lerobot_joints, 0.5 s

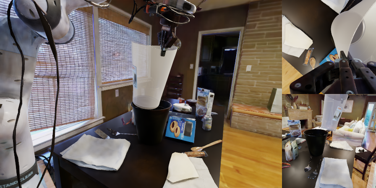R joints -8 14 -29 -62 24 70 -5, 536 -212 589, 9 29 -95, 37 88 30, 4. Camera -2 -594 538, 71 68 -21, 69 -72 1
{"j1.pos": -8.2, "j2.pos": 13.7, "j3.pos": -28.7, "j4.pos": -61.5, "j5.pos": 24.5, "j6.pos": 70.3, "j7.pos": -5.4, "grip.pos": 5}

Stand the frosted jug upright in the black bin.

{"j1.pos": 1.4, "j2.pos": 9.5, "j3.pos": -27.0, "j4.pos": -71.8, "j5.pos": 22.0, "j6.pos": 84.6, "j7.pos": 13.6, "grip.pos": 0}
